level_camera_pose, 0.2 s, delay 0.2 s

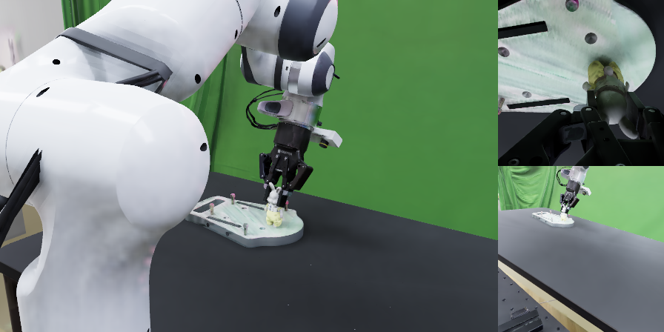R 56 407 1044, -27 93 -26, 69 0 -72, 35. Camera 488, 0 30 95, 100 0 0
R514602511473593474569500428035

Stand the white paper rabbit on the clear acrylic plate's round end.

R513602512473593475570500428000
